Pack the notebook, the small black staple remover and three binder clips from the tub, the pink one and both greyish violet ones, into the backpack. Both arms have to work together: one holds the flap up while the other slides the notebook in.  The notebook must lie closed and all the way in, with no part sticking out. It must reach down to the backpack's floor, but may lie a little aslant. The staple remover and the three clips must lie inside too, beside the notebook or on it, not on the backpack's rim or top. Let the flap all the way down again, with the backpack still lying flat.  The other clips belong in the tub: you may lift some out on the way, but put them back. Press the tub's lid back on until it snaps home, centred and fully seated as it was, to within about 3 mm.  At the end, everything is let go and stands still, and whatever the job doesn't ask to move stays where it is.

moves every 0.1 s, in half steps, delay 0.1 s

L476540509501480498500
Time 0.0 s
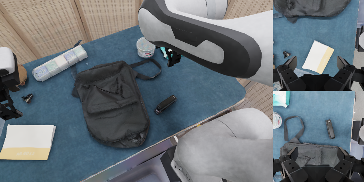C562 R526627353501600501538501408085e571542243 L409624308499600501538502408085e454542199

L452580518503460497500
L438608525504454495500
L444602527506454496500
L447588524506454496500
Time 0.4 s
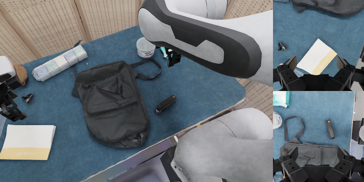C562 R526627353501600501538501408085e571542243 L399642312501600504566502425085e450538211

L445592523505456498500
L443598524503456497500
L444596527503454497500
L443594524504454495500
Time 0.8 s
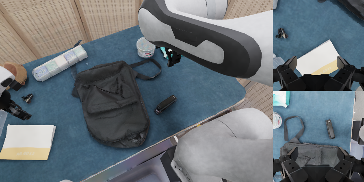C562 R526627353501600501538501408085e571542243 L387662316501600507588502452085e441535230

L443592524506454496500
L450592523506456496500
L454592523503456497500
L473588516503466497500
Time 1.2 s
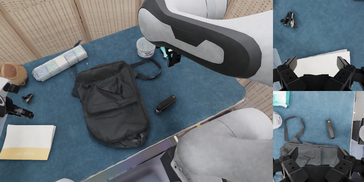C562 R526627353501600501538501408085e571542243 L377681320501599511599501484085e428538249

L484586510503476499500
L498564505503486499500
L496542505503492499500
L495512506
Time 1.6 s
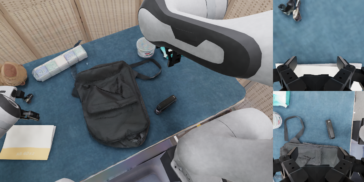C562 R526627353501600501538501408085e571542243 L375694321500599512600500496085e420543262

L497502501
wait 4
L498506499
L496512498
L496512498
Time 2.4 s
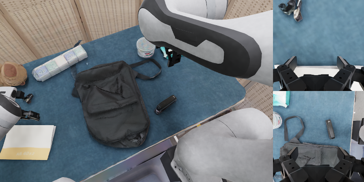C562 R526627353501600501538501408085e571542243 L374696321501599512600500497085e418544263

L497512501
L499512502
L498510499
L498512499
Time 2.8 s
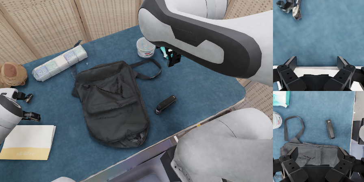C562 R526627353501600501538501408085e571542243 L374698320501599512600500497085e417545264

L499512502
L499512502
L497514503
L497512503
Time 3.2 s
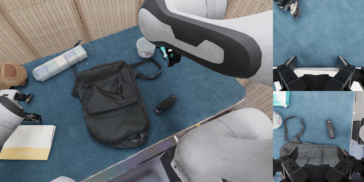C562 R526627353501600501538501408085e571542243 L374700320501599512600500497085e415546266

L499510502
L500510500
L499508502
L497510501
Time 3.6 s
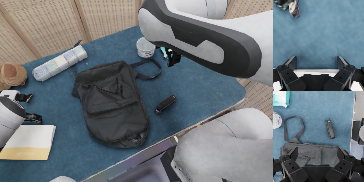C562 R526627353501600501538501408085e571542243 L374702320501599512600500497085e414547267

L497512501
L499510502
L499510502
L500500500
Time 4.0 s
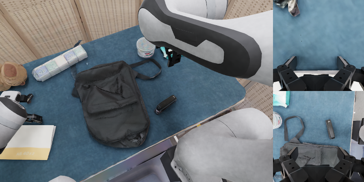C562 R526627353501600501538501408085e571542243 L374703320501599512600500497085e413548268

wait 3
L501500494
L501498487
L500498480
L499498478
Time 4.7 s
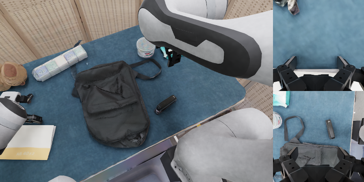C562 R526627353501600501538501408085e571542243 L374703318501599512600500497085e413548267

L499498478
L500500476
L500500462497498501500
L499500453493498501500
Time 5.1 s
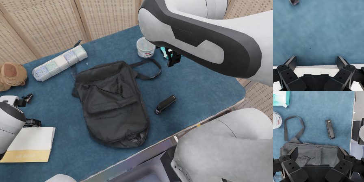C562 R526627353501600501538501408085e571542243 L374703313501599512600500498085e413547265

L500498447491500500500
L501500445491500500500
L497500448494500499500
L499500449493500501500
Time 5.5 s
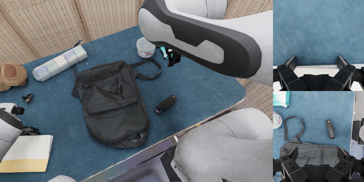C562 R526627353501600501538501408085e571542243 L374703302500600506600500498085e415545262

L499498449491502500500
L500498447491500500500
L500500447492500499500
L497500448493500501500
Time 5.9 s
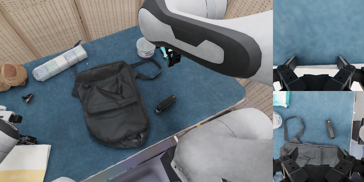C562 R526627353501600501538501408085e571542243 L373703292500600501600500498085e416543260

L499498449493500501500
L499498449493500501500
L498498446491498500500
L494498445491496500500
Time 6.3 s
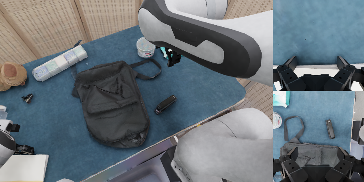C562 R526627353501600501538501408085e571542243 L373703281500600495600500498085e417542258

L495498443489492499500
L492498439489490499500
L492498446489490499500
L496498452491490500500
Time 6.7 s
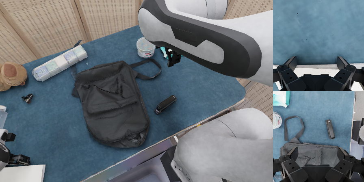C562 R526627353501600501538501408085e571542243 L371703270501599488600500505085e418542256

L498498475494494499500
L501500494
L509456524502500496500
L517412545503498493500
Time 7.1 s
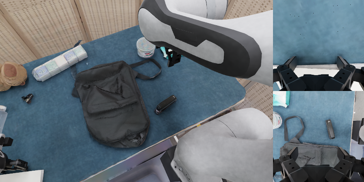C562 R526627353501600501538501408085e572543242 L371701267501599486600500507085e420540249

R496516485495502522500 L556404561509492471491
R491530472489504543500 L576428550512488455491
R492540464488506556500 L586456552513488451486
R492538464488506551500 L585456561512490455493
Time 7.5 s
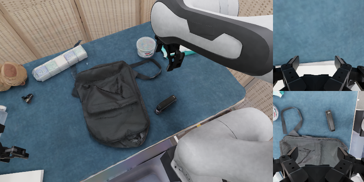C562 R525632348476597495535504406085e576545240 L385685279527596495595473513073e425536229

R487536466488504551500 L585454554515488452488
R489534466488504551500 L582462542516486450493
R491534467487506553500 L584478534515488452486
R489534466488506551500 L587488531514488454491
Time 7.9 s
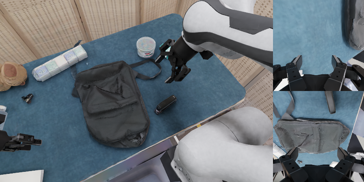C562 R523639341442580487529506404085e585549239 L404676289559580509579440517061e424536231

R490534474489506552500 L584502523514488454485
R491534476489504552500 L584512514514488454492
R494538480488504550500 L582520509514488454486
R496542480488504545500e510466593 L582522509514488454493
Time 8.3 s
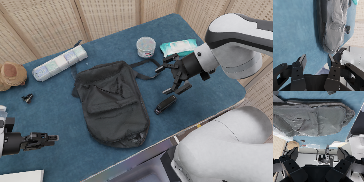C562 R521646335416552485522507403085e590548246 L423678292581554522552416515044e424540251

R496566485493502525460e495458612 L568536511512490464492
R500588491499500508460 L551546512509494476500
R498574499501498498463 L533538515507496485500
R497546503500500500473 L523522513505496489500
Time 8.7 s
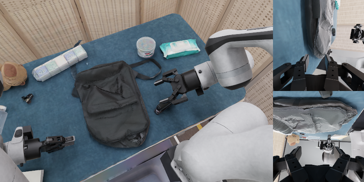C562 R521661331411542483521507403061e589542264 L436685294589535529533406511036e425551278

R500516504499502502483 L505510504
R502506501500502500492
hold
hold
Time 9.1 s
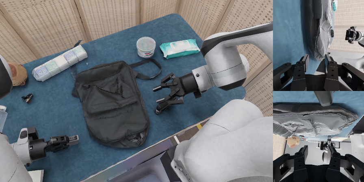C562 R521663332411542484521507402044e588540271 L436687294589533531531406511036e424555282

hold
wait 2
L521506516
L544512533
L556516541
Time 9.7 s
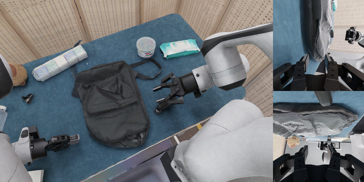C562 R521663332411542484521506402044e588540271 L440687297590532531530405511036e425555283

L550516536
L532506526
Re488496508 L523502517
Re488494508 L513500506
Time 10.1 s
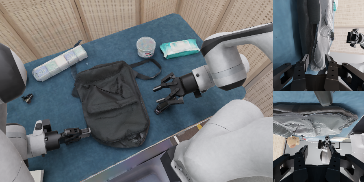C562 R521663332411542484521507402044e588540271 L448689303590532531530405511036e428555284

L504502500
L501488498
L500476500
L506478492
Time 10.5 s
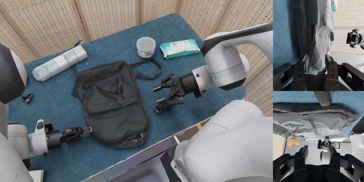C562 R521663332411542484521506402044e587540271 L449687304589532531530405511036e429554282

L512490483
L517500477
L515500481
L512482492499498502512
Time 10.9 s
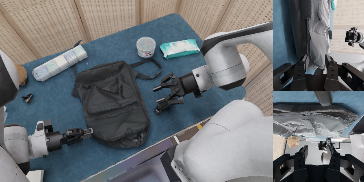C562 R521663332411542484521506402044e586540272 L451686301589532531530405511036e429550278

Re488494508 L513464501500498500512
Re485494509 L511454509500500500521
L510458511500500500513
L509464513499500502525
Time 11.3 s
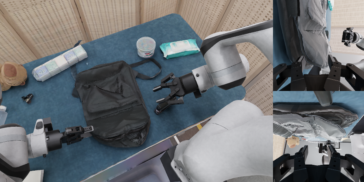C562 R521663332411542484521506402044e585539272 L453678302589532532530405511057e430544267

L513462515499500502516
R491504500 L506462520500502500519
R480510500 L501466522500500500514
R473516501 L492476527499500502505
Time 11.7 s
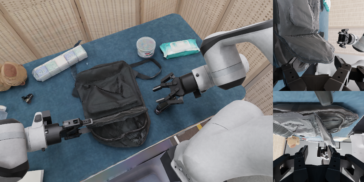C562 R519663332411542484520507402044e584539274 L454671306589532532530405511079e430539256

R473518501500498500500e467490549 L490478533
R486510502e473492534 L493488521
R497504503 L499498506
L504502495
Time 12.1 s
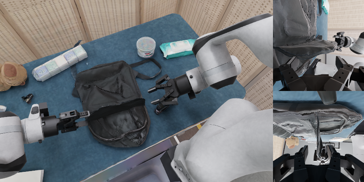C562 R516666332411542483521506403044e581538280 L453668311589533532531406511080e430538253

hold
hold
hold
R467516496
R436532491500498500500
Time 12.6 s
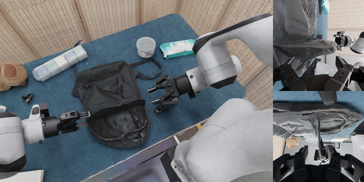C562 R514665332410541484520507402044e577537283 L453668310589533532531406511080e430538253

R437538489
R461526498
R490500508
hold
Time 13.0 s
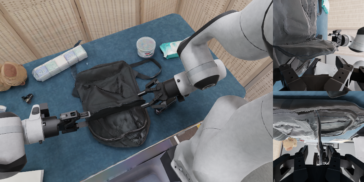C562 R505670331411542483522506403044e568536291 L453668310589533531531406511080e430538253

R503502499500500500460
R502502501500500500460
R500500500500500500460
R500500500501500498470
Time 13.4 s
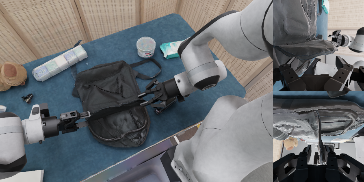C562 R505671331411542483522506403020e569536291 L453668310589533532531406511080e430538253

R500500500501500498480
R500500500500500500490e498500499
R501500498500500500494e492500503
R501500498500498500494
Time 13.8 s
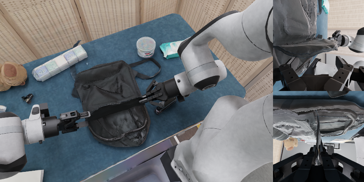C562 R505671330411542483522507403005e569536290 L453668310589533532531406511080e430538253

R500500500500500500494
hold
hold
hold
